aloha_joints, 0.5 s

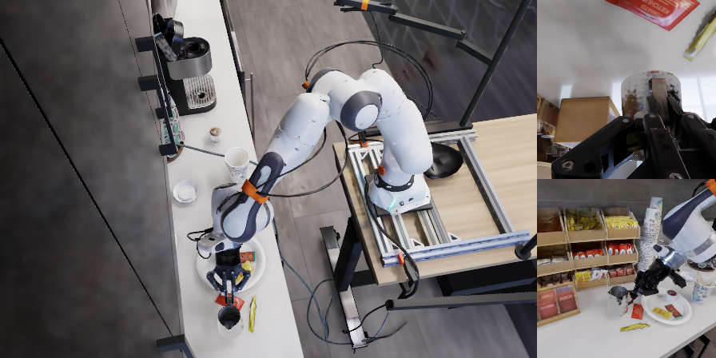R joints -5 33 28 -112 58 150 -117, 597 331 108, 9 70 -71, -99 12 -1, 15. Camera 563 839 1484, -9 -55 -83, -99 16 0
[-0.082, 0.570, 0.495, -1.960, 1.013, 2.624, -2.036, 0.17]

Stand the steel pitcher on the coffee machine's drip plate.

[-0.276, 0.182, 0.460, -2.172, 1.070, 2.469, -1.911, 0.00]
